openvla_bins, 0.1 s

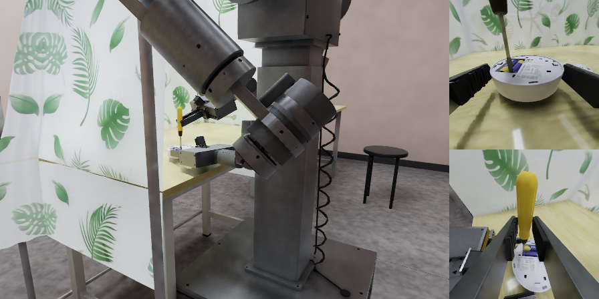R -138 -91 974, -78 49 -40, -56 -25 79, 19. L -131 5 1006, -67 -9 74, 74 -13 66, 93. Camera 278, 0 -97 -24

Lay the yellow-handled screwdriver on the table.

128 129 128 128 128 128 13 128 128 128 128 128 128 211
